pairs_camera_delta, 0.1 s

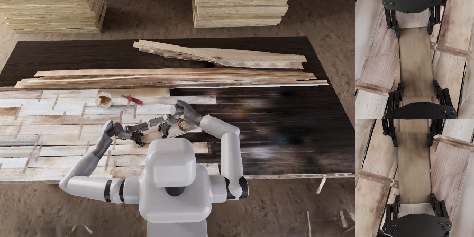R -111 102 1334, -45 58 68, -34 -81 47, 62. L -224 135 1312, 49 28 82, 32 82 -47, 61. Camera 1224, 0 -50 -87

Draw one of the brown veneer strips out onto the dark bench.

R: position x=+8 y=-2 z=+6 rotation rx=+2.0 ry=+4.4 rz=-1.9 grip=-1 | L: position x=-21 y=+5 z=+0 rotation rx=+0.0 ry=-1.2 rz=+0.0 grip=-26
